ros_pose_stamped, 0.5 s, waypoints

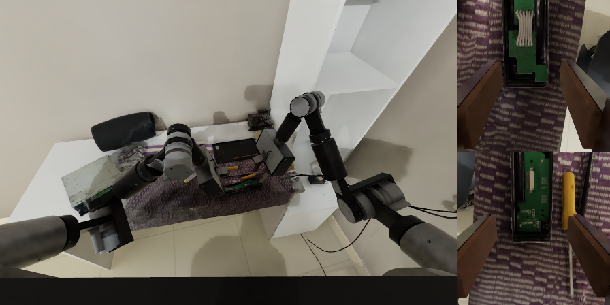R 526 -113 66, -8 28 -96, 96 28 0, 45. L 478 29 57, 9 -29 -95, -96 -29 0, 35. Base. Head 0 49. Camera 135 0 634, 66 0 -75, 0 -100 0
right_pose: {position: {x: 0.5264, y: -0.1128, z: 0.0657}, orientation: {x: -0.591, y: -0.793, z: -0.088, w: 0.119}}
right_gripper: {position: 0.0452}
left_pose: {position: {x: 0.4783, y: 0.0293, z: 0.0571}, orientation: {x: 0.792, y: -0.591, z: 0.123, w: 0.091}}
left_gripper: {position: 0.0352}
base: {forward: 0.0000, left: 0.0000, turn_left: 0.000}
head: {pan: 0.000, tilt: 0.848}

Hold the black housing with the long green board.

right_pose: {position: {x: 0.5262, y: -0.1145, z: 0.0535}, orientation: {x: -0.591, y: -0.793, z: -0.089, w: 0.118}}
left_gripper: {position: 0.0343}
base: {forward: 0.0000, left: -0.0001, turn_left: 0.000}
